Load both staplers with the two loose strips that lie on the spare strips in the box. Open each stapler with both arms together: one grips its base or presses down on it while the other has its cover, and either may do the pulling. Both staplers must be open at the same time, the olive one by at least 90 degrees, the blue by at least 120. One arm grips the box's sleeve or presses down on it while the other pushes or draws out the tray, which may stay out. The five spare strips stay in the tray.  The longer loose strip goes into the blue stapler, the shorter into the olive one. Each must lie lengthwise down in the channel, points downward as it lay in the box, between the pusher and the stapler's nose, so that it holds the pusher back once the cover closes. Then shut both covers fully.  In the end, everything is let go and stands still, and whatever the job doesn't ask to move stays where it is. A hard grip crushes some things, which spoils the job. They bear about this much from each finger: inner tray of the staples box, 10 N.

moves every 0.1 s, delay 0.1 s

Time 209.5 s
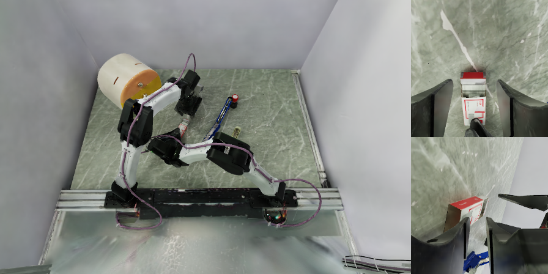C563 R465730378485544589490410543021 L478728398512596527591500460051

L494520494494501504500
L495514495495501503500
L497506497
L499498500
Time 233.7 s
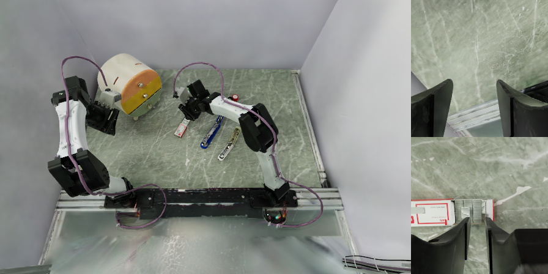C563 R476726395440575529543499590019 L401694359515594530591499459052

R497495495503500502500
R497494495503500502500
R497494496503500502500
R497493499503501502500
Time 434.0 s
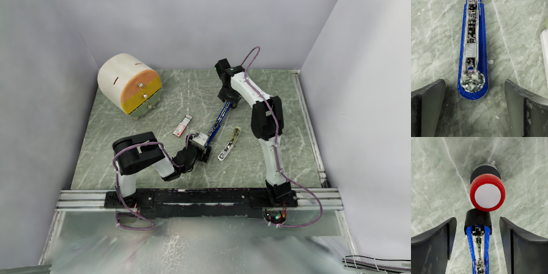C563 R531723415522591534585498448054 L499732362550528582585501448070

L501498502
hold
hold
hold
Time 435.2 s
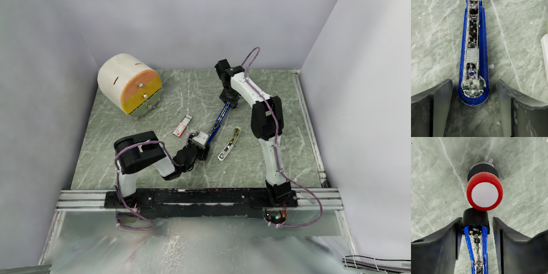C563 R531724414523592532585497447034 L499732363550527582585501448049

R501497503501500500488 L500500500500500500488
R500497503501500500488 L500500500500500500488
R500497503501500500488 L500500500500500500488
R499498502501500500494 L500500500500500500488
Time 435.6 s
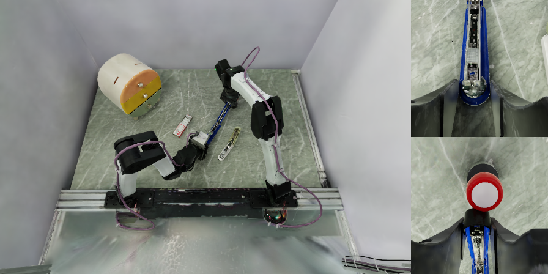C563 R531724414523592532585497447027 L499732363550527582585501448037

R499498502501500500494 L500500500500500500494
R500498502501500500494 L500500500500500500494
R498491499501500500504 L500500500500500500494
R497484496 L500500500500500500504
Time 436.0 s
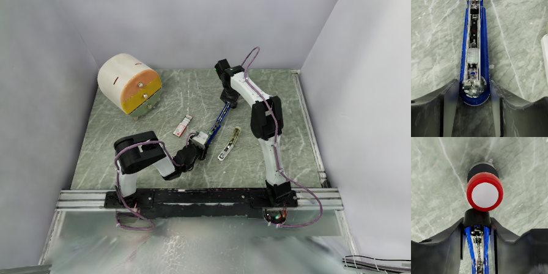C563 R531724414523592532585497447027 L499732363550527582585501448037

R492475490
R490469484500500501500
R485465477499500502500 L499502499
R480462470498499503500 L499503499
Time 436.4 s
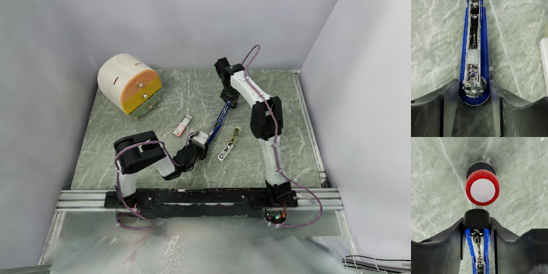C563 R531720414525591532584496446027 L499731363550526582585500448037

R476460463498499504500 L499503499
R473459457497499505500 L499502499
R470459451496498506500
R468463447495498506500
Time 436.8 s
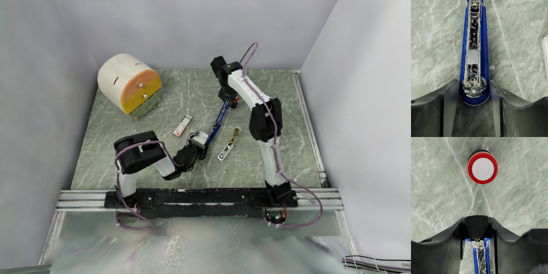C563 R527713409527590533583496445028 L499732363550527583586501448037

R467470445494497506500
R468476444494497506500
R469483443492498507500
R470487442491498507500
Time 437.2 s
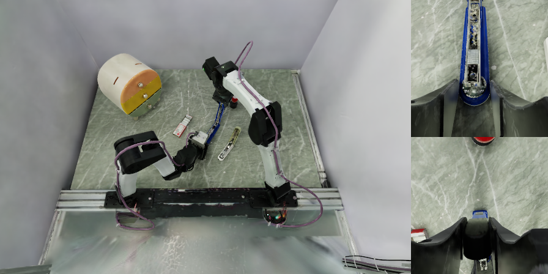C563 R520707400526590534583497444028 L499732363549527583586500450037

R470493441489497508500
R470497440488497508500
R469503438487496508500
R469507438486496509500
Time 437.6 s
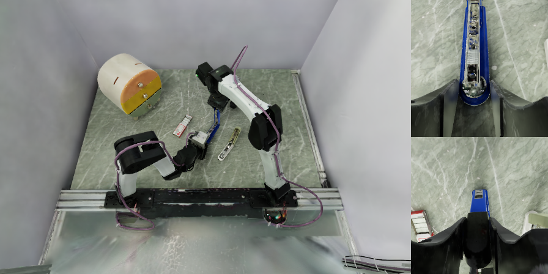C563 R514706391524592532583498444028 L499732363548527583586500450037

R469514439485496509500
R470518441484497510500
R472523445486497510500
R472527448487497510500
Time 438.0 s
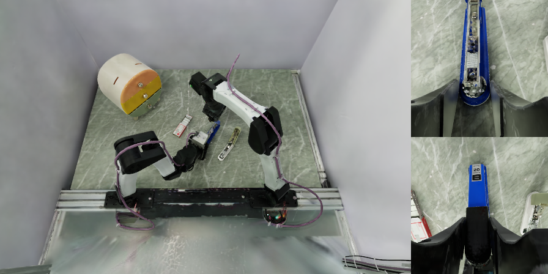C563 R509710383522593528583496445028 L499732363549527583586501448037

R475532454490498508500
R478533461492499507500
R483526469493500507500
R486522476495500506500
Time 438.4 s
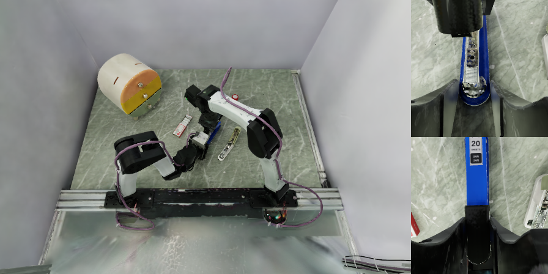C563 R504720373520595523585495447027 L499732363550527582585502447037

R489518481496500506500
R490518481496500505500
R490517482497500505500
R492512484497500505500
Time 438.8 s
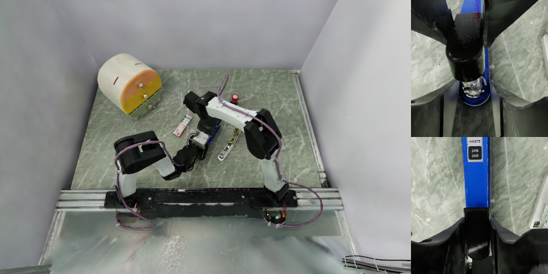C563 R503725371519596523585495447027 L499732363550527582585502447037

R492511485497500505500 L499500501499499499536
R492511485496500505500 L499500501499499499536
R493511486496500504500 L498500501499499499529
R493513485496499504500
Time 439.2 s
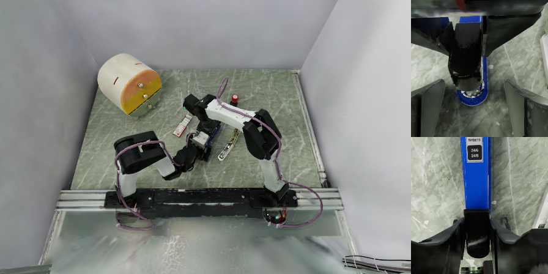C563 R503727370519596523584496446027 L499732363551527582585501447072

R494514485496499504500
R494513485496499503500
R495510485496499503500
R495508486496499503500
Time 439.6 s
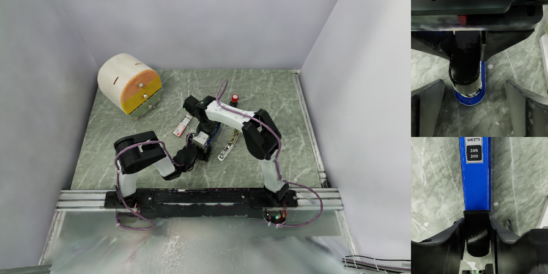C563 R502728370518596523584497446027 L499732363551527582585500447072

R495508486495499503500
R496508485495499503500
R496508485495499503500
R496507486496499502500
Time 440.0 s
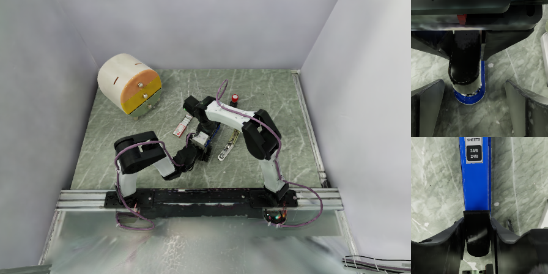C563 R502729370517596524584498446027 L499732362551528582585500447072

R497503488496499502500
R497501489496499502500
R499501490496499501500
R500500492497499501500
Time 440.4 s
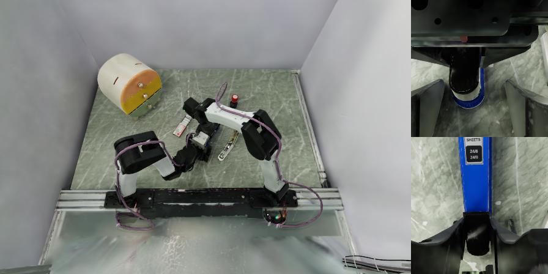C563 R501730369515596523584499446027 L499732362551528582585500447072

R500500494
R502500496
R502500498
R503500498
